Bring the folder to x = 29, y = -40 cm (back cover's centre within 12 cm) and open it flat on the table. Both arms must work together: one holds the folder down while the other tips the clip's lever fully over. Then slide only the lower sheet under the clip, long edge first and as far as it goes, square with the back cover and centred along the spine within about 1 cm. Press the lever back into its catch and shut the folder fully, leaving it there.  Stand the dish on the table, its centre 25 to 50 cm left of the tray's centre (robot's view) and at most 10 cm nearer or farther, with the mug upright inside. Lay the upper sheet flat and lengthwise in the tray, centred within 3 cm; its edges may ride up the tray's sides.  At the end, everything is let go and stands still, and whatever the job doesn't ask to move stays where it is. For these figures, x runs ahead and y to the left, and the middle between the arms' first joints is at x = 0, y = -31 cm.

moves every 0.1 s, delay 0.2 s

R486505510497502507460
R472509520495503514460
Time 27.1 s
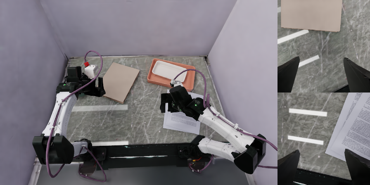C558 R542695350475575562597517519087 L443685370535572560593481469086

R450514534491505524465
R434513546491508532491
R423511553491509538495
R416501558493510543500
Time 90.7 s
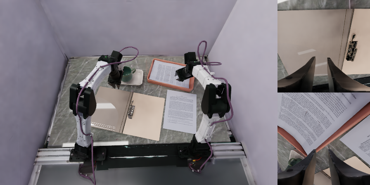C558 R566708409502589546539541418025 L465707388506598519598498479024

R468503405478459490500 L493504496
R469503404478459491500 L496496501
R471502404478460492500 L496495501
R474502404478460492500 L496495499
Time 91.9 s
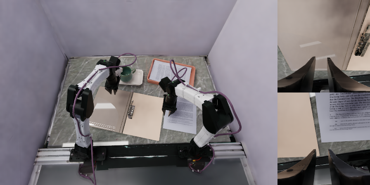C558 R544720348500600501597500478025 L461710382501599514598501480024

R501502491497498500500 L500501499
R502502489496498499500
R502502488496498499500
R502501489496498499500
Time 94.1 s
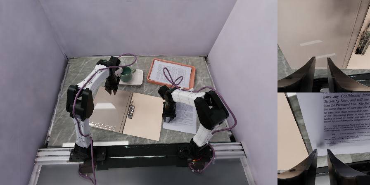C558 R546734343504600494598495481021 L460710381501599513598502480024

R495505508504500502500
R495504508504500502500
R495503508504500502500
R495503508504500502500
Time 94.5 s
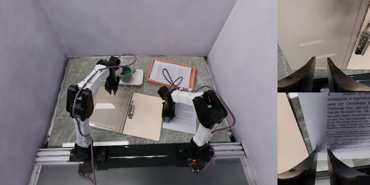C558 R545736344502600496598497480021 L460710381501599513598502480024

R495503508504500502500
R495503508504500502500
R495503508503500502500
R495503508503500502500
R496499506503500502500
R497495505504500502500
R496495509504500502500
R494495513503500502500
R494495513503500502500
R494495513503500502500
R494496512504501502500
R495496512504501502500
R495496511503501501500
R497496508
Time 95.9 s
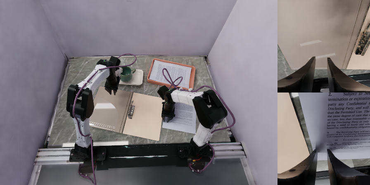C558 R545736345501600496598498481021 L460710381501599513598502480024

R499497504
R502499499
R503499497
R503499497
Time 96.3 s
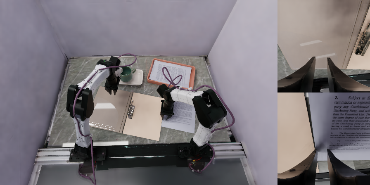C558 R543735348499600499598500481021 L460710381501599513598502480024

R503499497
R503499497
R502499497
R502500498
R501500498
R501500499
R501500499
hold
R505499498
R508499498
R509503497
R508507497
R507507496
R504506497
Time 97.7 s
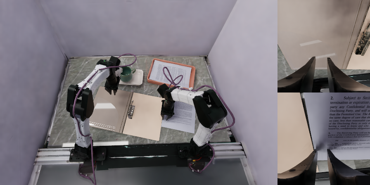C558 R544735347500600499598500479021 L460710381501599513598502480024

R506504499
R509504499
R514504498
R518503497
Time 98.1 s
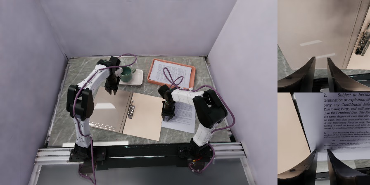C558 R545736346501600497598499479021 L460710381501599513598502480024

R517503496
R515504496501497500500
R509504497501496500500
R506504499501497500500
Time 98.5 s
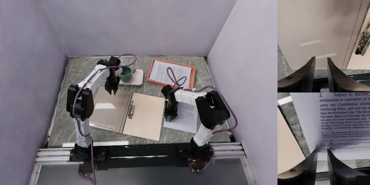C558 R549736346500600498597499478021 L460710381501599513598502480024

R504500499501497500500
R504497500
R503494499
R503491500
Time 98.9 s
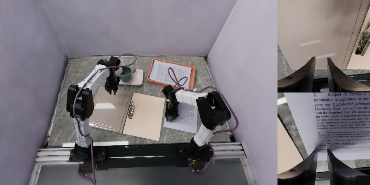C558 R550736345500600497598499479021 L460710381501599513598502480024

R503492500
R502494501
R502495502
R501496503
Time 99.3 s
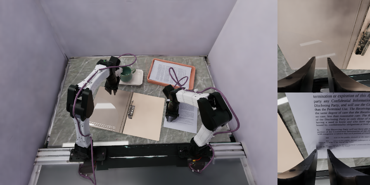C558 R551735345500600498598499479021 L460710381501599513598502480024

R501496504502498501500
R501497504502498501500
R501497504502498501500
R500498503
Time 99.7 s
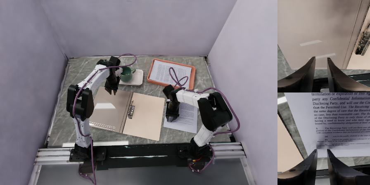C558 R551734345500600497598499479021 L460710381501599513598502480024

R499499502
R499499502
R499500502
R499500502
